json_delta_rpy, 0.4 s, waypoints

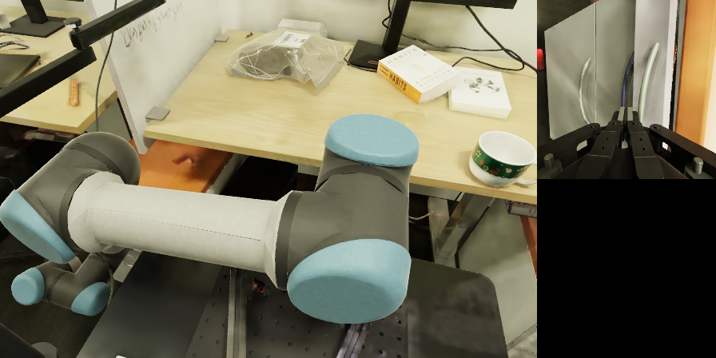R 659 -154 147, -4 -78 -62, -14 -61 78, 1. Camera 82 366 1053, 10 -70 -71, -99 -14 0

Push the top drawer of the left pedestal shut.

{"arm": {"position": {"x": -3.1, "y": -22.7, "z": 1.6}, "rotation": {"roll": -1.5, "pitch": 1.5, "yaw": -1.9}, "grip": 0.00}}
